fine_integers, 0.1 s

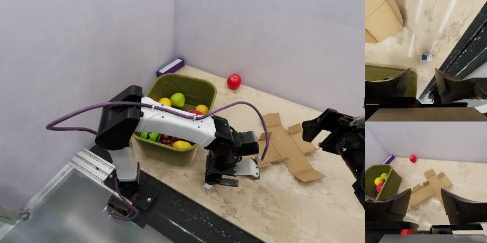R 349 -161 302, 91 35 -24, 31 -93 -19, 86. L 175 63 88, 10 -16 -98, -94 -34 -4, 65. Camera -133 13 741, 55 31 -78, 50 -87 1
34884,-16083,30201,-22289,-1947,-16798,8580,17517,6296,8760,24988,-17592,2740,6504

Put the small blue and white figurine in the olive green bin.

34885,-16083,30207,-22288,-1947,-16800,8580,16822,6482,8013,24706,-17979,2203,6510
